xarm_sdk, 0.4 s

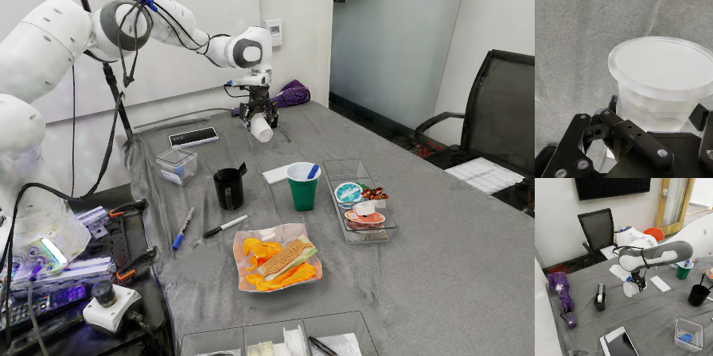R 666 276 88, -15 -12 -98, 99 4 -16, 77. Camera 242 -737 606, 33 76 -56, 90 -44 -6
arm.set_servo_cartesian([666.1, 275.5, 87.8, -171.0, 6.3, 93.0])
arm.set_gripper_position(780)

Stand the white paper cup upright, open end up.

arm.set_servo_cartesian([663.2, 270.8, 99.6, -158.6, -23.6, 93.1])
arm.set_gripper_position(781)
